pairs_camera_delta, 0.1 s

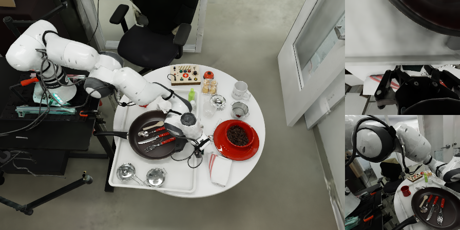R 157 193 1372, 25 52 82, 10 -85 51, 80. Camera 1284, 0 -52 -85

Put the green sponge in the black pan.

position x=+1 y=+2 z=+0 rotation rx=+0.0 ry=+0.3 rz=-0.2 grip=-40
